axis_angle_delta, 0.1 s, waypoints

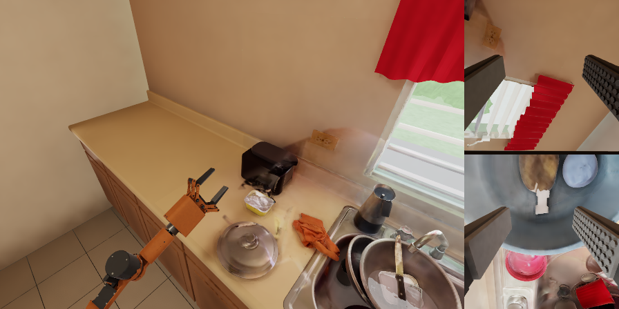R 196 -946 119, -6 -8 -100, -78 63 -1, 58. L 561 37 300, 72 -63 29, 8 49 87, 71. Base. Camera 49 -1 761, 81 0 -59, 0 -100 0

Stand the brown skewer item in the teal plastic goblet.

right position: -0.1 -0.4 -6.7; rotation: -0.08 -0.28 0.96 0.3; gripper: 5.7
left position: 0.0 0.0 0.1; rotation: 0.45 -0.85 0.28 0.2; gripper: 7.3
base: 0.0 0.0 -0.1
